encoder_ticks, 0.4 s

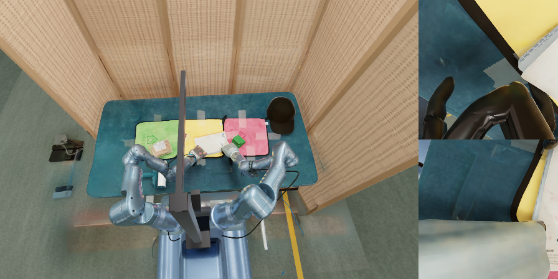R joints 49 -82 10 -100 -22 47 -62, 376 -181 26, -26 17 -95, 91 38 -18, 96, tips -18 78 133, -24 158 136, -35 86 99, -47 84 79, -64 80 72. L joints -76 -101 -13 -91 5 53 78, 369 2 28, -32 -10 -94, 72 -67 -17, 89, tips 35 79 127, 49 154 130, 46 83 83, 57 81 65, 70 83 52. Camera -168 -48 1265, 48 -2 -87, -5 -100 0
2609,1111,2159,908,1801,2585,1341,96,-18,78,133,-24,158,136,-35,86,99,-47,84,79,-64,80,72,1183,901,1906,1011,2104,2647,2932,89,35,79,127,49,154,130,46,83,83,57,81,65,70,83,52

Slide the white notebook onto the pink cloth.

2664,1098,2174,1002,1843,2516,1353,96,-18,78,133,-24,158,136,-35,86,99,-47,84,79,-64,80,72,1181,922,1901,1097,2102,2540,2927,95,35,80,126,49,153,130,46,83,83,57,81,65,70,83,52
